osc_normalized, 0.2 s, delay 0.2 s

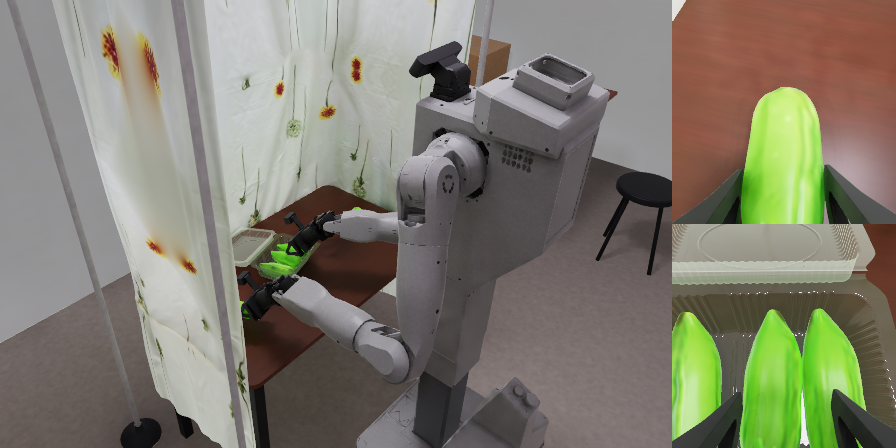R 602 95 78, 68 17 -71, 26 -97 1, 55. L 497 396 58, 71 19 -68, 26 -96 1, 48. Base. Head 0 60. Camera -636 1219 1317, 56 -61 -56, -74 -68 0

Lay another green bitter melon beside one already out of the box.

[0.076, -0.032, -0.076, -0.016, 0.023, -0.030, -0.25, 0.011, 0.003, -0.042, -0.007, 0.007, -0.001, 0.33, 0.000, 0.000, 0.000, 0.000, 0.000]
